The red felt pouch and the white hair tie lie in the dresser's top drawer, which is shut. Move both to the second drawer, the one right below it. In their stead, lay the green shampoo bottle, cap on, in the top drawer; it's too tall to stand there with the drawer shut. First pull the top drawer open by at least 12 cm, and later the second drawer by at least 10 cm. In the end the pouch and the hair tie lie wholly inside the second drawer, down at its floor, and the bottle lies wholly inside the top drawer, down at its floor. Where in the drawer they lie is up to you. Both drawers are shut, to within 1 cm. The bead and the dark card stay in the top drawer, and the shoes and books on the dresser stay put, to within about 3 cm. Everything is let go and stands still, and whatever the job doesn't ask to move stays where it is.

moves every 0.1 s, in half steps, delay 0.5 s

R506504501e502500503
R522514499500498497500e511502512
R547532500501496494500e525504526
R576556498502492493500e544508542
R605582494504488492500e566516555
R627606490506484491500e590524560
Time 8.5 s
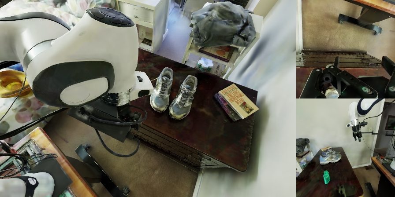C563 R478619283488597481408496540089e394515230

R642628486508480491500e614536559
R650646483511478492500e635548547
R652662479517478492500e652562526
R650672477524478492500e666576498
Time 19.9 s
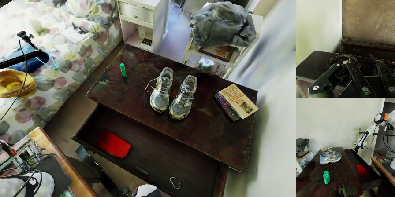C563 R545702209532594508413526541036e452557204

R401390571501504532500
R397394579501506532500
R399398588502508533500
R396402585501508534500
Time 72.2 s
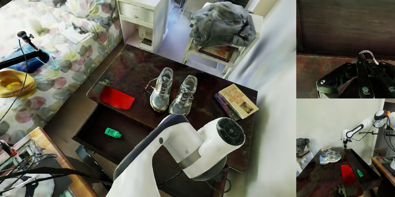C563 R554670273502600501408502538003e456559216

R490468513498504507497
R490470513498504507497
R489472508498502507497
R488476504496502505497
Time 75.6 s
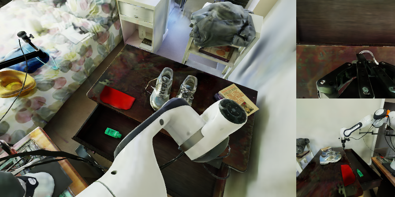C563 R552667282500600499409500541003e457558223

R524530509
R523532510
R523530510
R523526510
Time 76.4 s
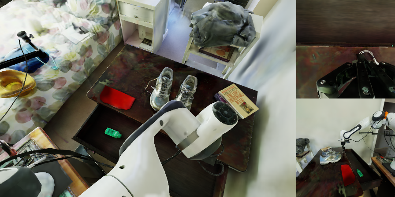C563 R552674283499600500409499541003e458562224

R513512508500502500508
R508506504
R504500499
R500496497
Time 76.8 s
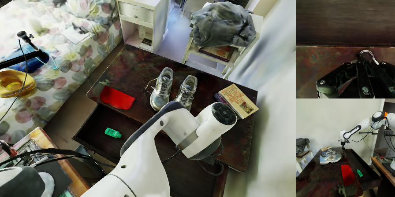C563 R553675283500600500409500542013e459563225

R496496495
R492496496
R492498496
R493498498
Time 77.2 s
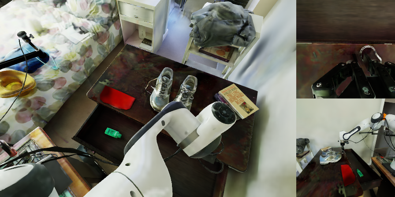C563 R555677285501600500409501542021e460566225

R493496498
R494496499
R497496500
R497496500
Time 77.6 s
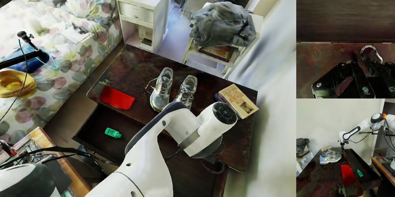C563 R555677284501600500410501543021e460566225

R497496500
R497496500
R499496498
R499496498
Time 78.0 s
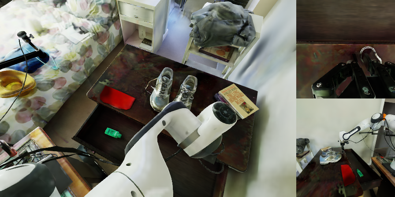C563 R555677284500600500409500542021e460566225

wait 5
R494470492
R491440484
R479430458502500499515
R466434438502500499515
R453446420503500500512
R456468438
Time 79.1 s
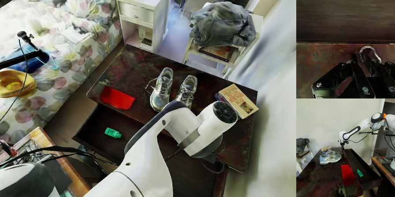C563 R555676284500600499409500542021e460565225

R456490438505498496500
R457506440508498491500
R457516432510496490500
R464514445510498490500
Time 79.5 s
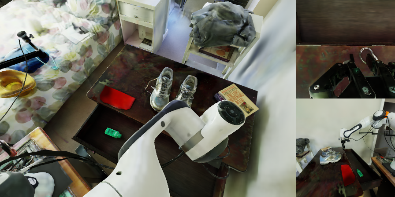C563 R553666277501600499410502543036e456559221

R466514441509498488500
R467512440510496487500
R464514432509496486500
R472508446508496487500
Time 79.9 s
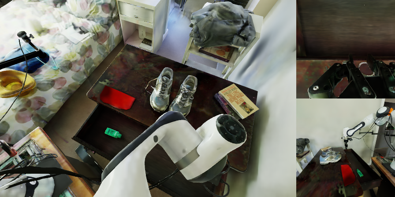C563 R548666266502600499410502543036e451552214

R471510442506496485500
R473510440506496485500
R471512432508496484500
R478508447506496485500
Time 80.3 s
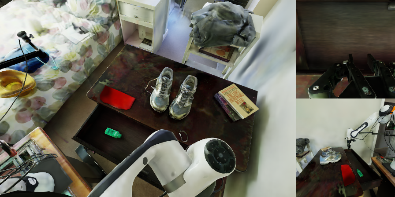C563 R543669256505600503410503543036e446548207

R477508442506496485500
R477508440506496485500
R476510431507496482500
R482506443506498485500
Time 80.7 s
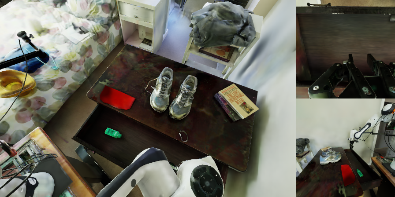C563 R539672245509599506410506543036e442545201

R480508440505498484500
R481510437505498484500
R477512430507496482500
R484506445506496485500
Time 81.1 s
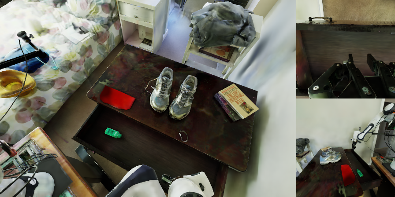C563 R534676235513599508410509542036e437543195

R488524451506496485500
R493542460505498484500
R495558464506498485500
R504576485506498488500
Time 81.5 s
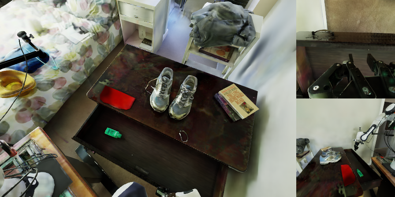C563 R530679224518598511410512543036e433543190

R514588505507498490500
R524596522506498491500
R532574526507500492500
R542566533505502494500
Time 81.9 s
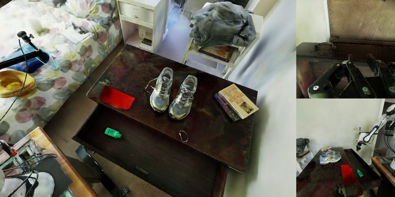C563 R526684215522597511411515542036e432544186

R548560537504502492500
R548544541504502492500
R548530547504502492500
R546516548504502492500
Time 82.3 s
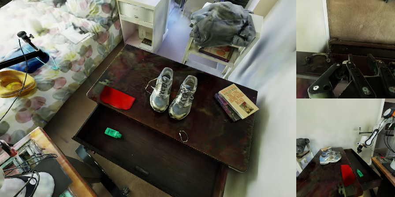C563 R523697214522597513410515541036e437550186

R545508544504502492500
R548506554508500491500
R553504570512498489500
R562504593518498487500
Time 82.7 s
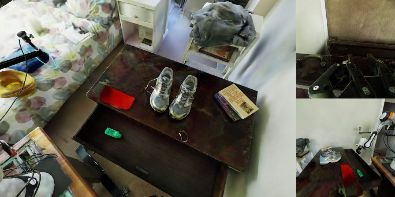C563 R526703219522597513410515541036e443555188

R569502613521498484500
R575502627525498484500
R577502630525498484500
R577500630528498484500
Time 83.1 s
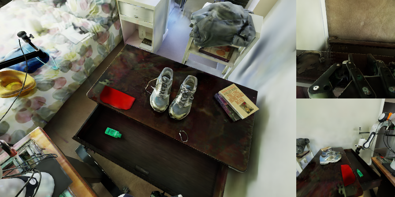C563 R528704221523597513410516541036e446557191

R575500627528498484500
R573500625528498484500
R572500623528498484500
R572498623526500485500
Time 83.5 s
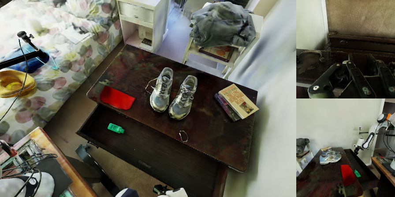C563 R533704231525595517410516541036e448560192

R572498623526500485500
R571498622528498484500
R571498622530498483500
R571496622530498483500
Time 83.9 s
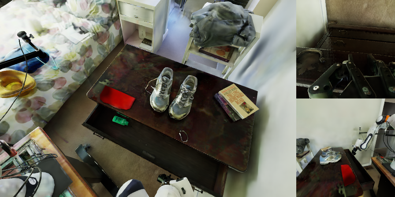C563 R538704242528593524410516540036e451565193

R570496620531498482500
R568496614528498484500
R565496607524498485500
R553494585518500487500
